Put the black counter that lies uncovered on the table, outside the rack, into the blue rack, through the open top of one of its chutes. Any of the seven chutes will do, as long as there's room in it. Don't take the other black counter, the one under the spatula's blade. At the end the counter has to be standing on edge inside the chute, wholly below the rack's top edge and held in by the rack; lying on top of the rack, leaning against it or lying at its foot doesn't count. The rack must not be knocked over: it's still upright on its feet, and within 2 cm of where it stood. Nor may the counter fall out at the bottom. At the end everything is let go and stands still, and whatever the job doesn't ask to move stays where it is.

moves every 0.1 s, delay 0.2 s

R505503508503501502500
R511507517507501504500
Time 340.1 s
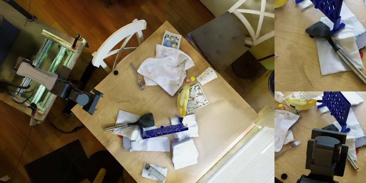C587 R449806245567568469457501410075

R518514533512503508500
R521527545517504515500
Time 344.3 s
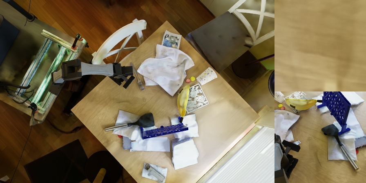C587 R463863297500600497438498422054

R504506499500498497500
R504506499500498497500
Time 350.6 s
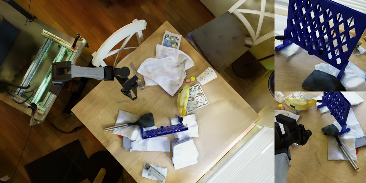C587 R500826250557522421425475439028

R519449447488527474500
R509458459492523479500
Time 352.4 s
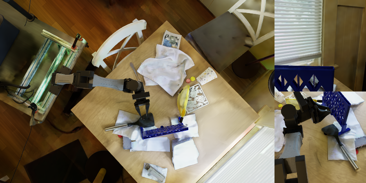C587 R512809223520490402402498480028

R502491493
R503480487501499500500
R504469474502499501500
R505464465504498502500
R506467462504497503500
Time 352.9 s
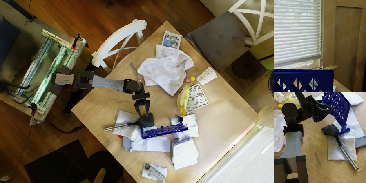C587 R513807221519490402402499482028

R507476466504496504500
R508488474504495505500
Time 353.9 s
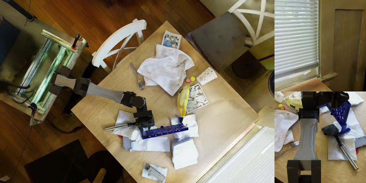C587 R514794201518494402402500482028

R507505494501496503500
R507507494501497503500
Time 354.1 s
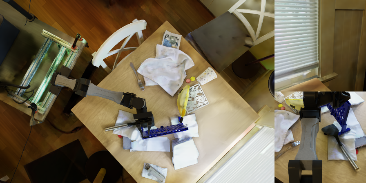C587 R514794200518494402402500482028

R506508496502497504500
R505507498502497504500
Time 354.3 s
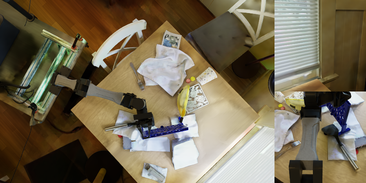C587 R515793199518493402402501482028

R504505501502497504500
R504504501501497503500
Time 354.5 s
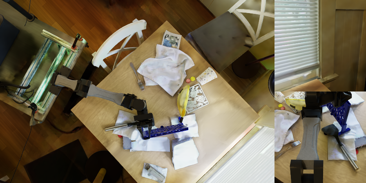C587 R515794198518494402402500482028

R504503501501497502500
R504503501501497502500
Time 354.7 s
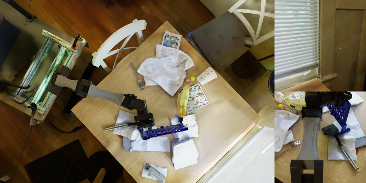C587 R515794198518494402402499482028

R504503501501497502500
R503502501
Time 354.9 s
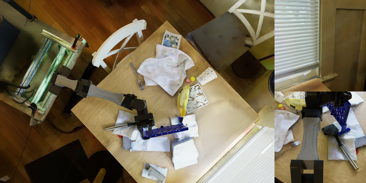C587 R516795198518494402402499482028

hold
hold
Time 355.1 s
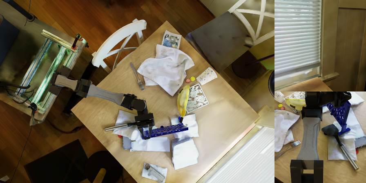C587 R516795198520495402402498480028

hold
R499498500
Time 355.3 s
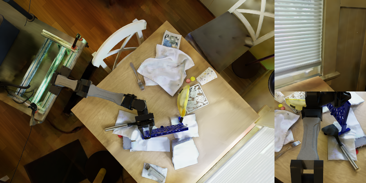C587 R516796198521495402402497479028

R499498500
R499498500
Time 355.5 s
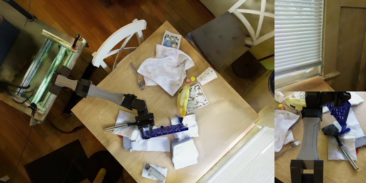C587 R517796198521496402402497479028

R499498500
R499498500
R499498500
R499498500
R499498500
R499498500
R499498500
R499498500
R499498500
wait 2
R499501500
R499504500
R500507500
R500507500
R499506500
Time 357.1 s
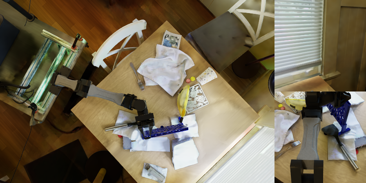C587 R517797198521496402402497479028

R499507500
R499509500
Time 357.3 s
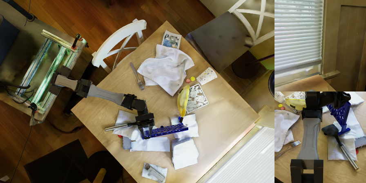C587 R517798198521496402402497479028

R499506500
R499504500
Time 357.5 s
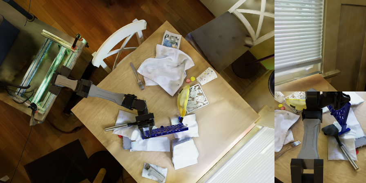C587 R517800198521496402402496479028

R499504500
R499505500
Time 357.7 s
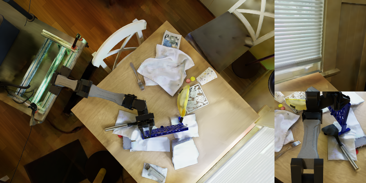C587 R517801198521496402402496479028

R499505500
R499505500
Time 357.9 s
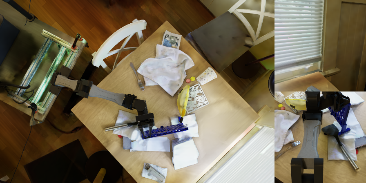C587 R517803198521496402402496479028

R499502500
hold
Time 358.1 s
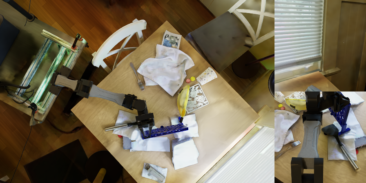C587 R517803198521496402402496479028

hold
hold
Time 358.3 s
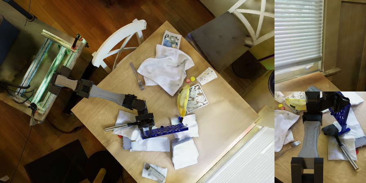C587 R517804198521496402402497479028

hold
hold
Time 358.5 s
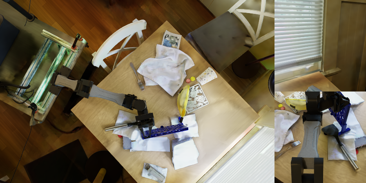C587 R517804198521496402402497479028

hold
hold
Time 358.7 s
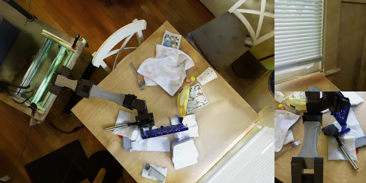C587 R517804198521495402402498479028

hold
hold
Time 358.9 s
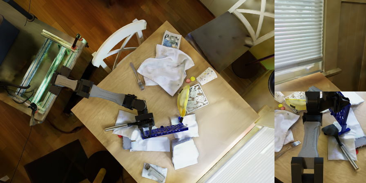C587 R517804198521495402402498479028

R499500500501500501515
R499500500501500501515
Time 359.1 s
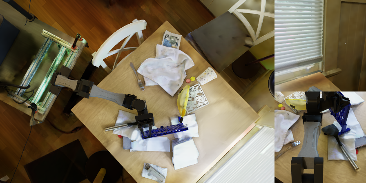C587 R517804198521495402402498479028

R499500500501500501511
hold
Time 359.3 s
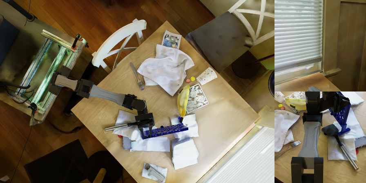C587 R517804198521495402402498479038

hold
hold
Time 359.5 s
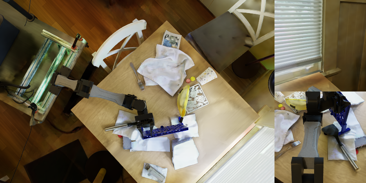C587 R516804198521495402402499479042

hold
R500494502
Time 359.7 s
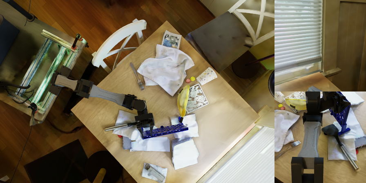C587 R516804198521495402402499479042

R500487502
R499480508
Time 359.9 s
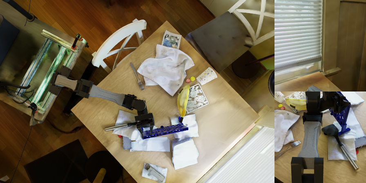C587 R516804198521496402402499479042

R498474513
R496472523
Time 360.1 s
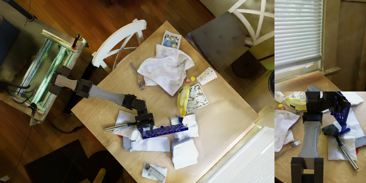C587 R516804198521497402402497479042

R495471529498500496500
R495474533498500496500
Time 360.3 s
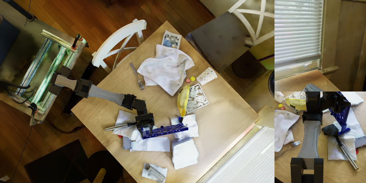C587 R515803198521498402402495479042

R497481528498500496500
R498487521498501495500
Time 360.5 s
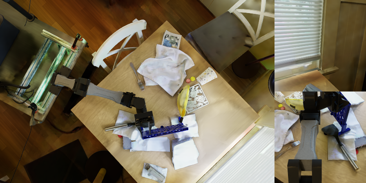C587 R515801201521498402402495479042

R497490515498502495500
R497489513498502494500
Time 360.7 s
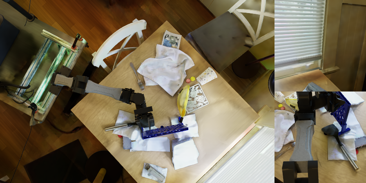C587 R514798207523498403403494478042

R497486513498501493500
R498482514497501492500
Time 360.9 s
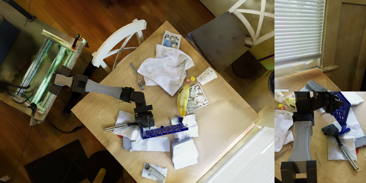C587 R514799209522499403403492478042

R499479514497501492500
R499480514497501492500
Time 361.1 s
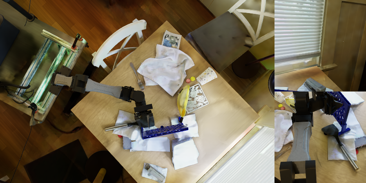C587 R513800210522499402403491478042

R499482512498501492500
R499484509498501492500
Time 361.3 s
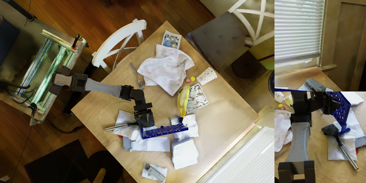C587 R513800211522499402403491479042

R500485506498501492500
R500486504498501493500
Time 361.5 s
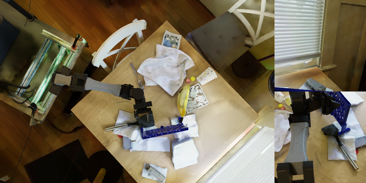C587 R513799213522498402403492479042

R500486504498500493500
R501486504498500493500
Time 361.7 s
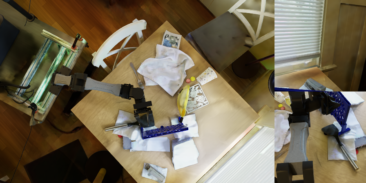C587 R512799213521498402403492479042

R501487504498500493500
R501488503499500494500
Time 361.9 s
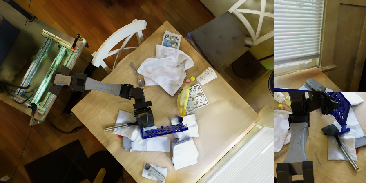C587 R512798213521498402402493479042

R501491502499500496500
R500495500
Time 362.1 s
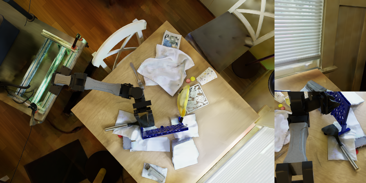C587 R513797214521497402402495479042

R500497499
hold
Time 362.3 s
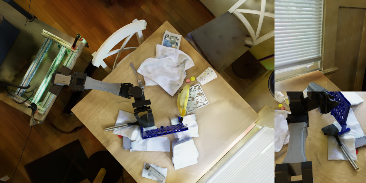C587 R513796214521496402402496479042

hold
hold
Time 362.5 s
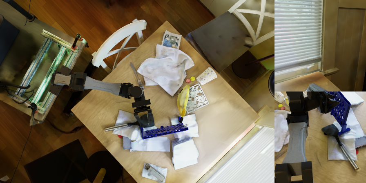C587 R513795214521495402402498479042

hold
hold
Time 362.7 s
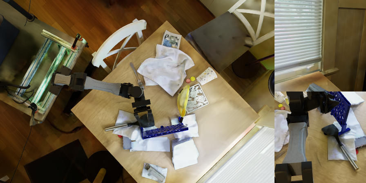C587 R513795214521495402402498479042

hold
hold
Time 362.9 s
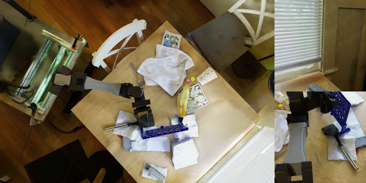C587 R513795214521495402402498479042

hold
hold
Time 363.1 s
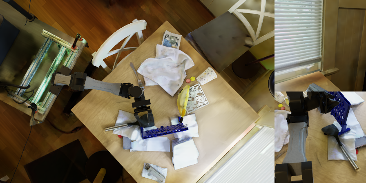C587 R513795214521495402402498479042

hold
hold
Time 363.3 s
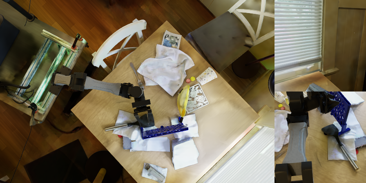C587 R513795214521495402402498479042

hold
hold
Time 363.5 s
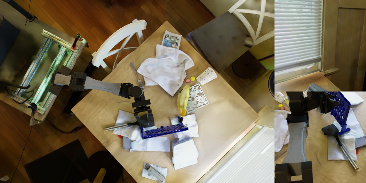C587 R513795214521495402402498479042

done
